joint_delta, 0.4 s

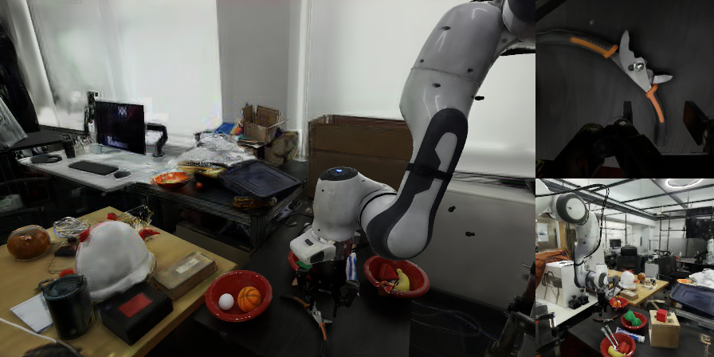R joints 2 53 12 -114 -38 164 -71, 520 180 69, 1 1 -100, -89 -45 -2, 52. Camera 247 611 586, 69 -63 -35, -67 -74 0

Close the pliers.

R519470464487646501770534
